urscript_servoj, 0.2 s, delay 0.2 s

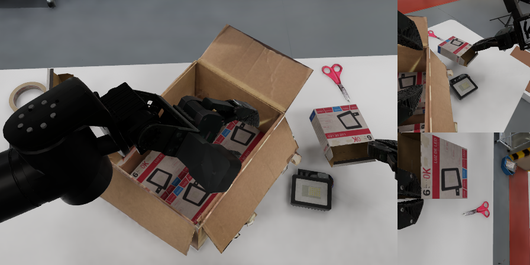R joints 15 -54 -17 -108 -64 47 -5, 479 -446 92, 71 9 -70, 4 -100 -8, 3. L joints -74 30 -79 -109 -3 16 -50, 449 -137 252, 16 -69 -71, -53 55 -65, 56. Camera 156 -13 838, 48 -7 -88, -14 -99 0
servoj([0.2681, -0.9394, -0.2910, -1.8809, -1.1196, 0.8187, -0.0862]) # right
rq_move(248) # right
servoj([-1.2886, 0.5284, -1.3717, -1.9011, -0.0442, 0.2781, -0.8701]) # left
rq_move(104) # left

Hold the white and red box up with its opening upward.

servoj([0.3980, -0.9212, -0.5180, -2.0271, -1.2628, 0.9802, -0.1157]) # right
rq_move(255) # right
servoj([-1.2385, 0.5467, -1.3901, -2.0280, -0.1094, 0.3398, -0.7755]) # left
rq_move(101) # left
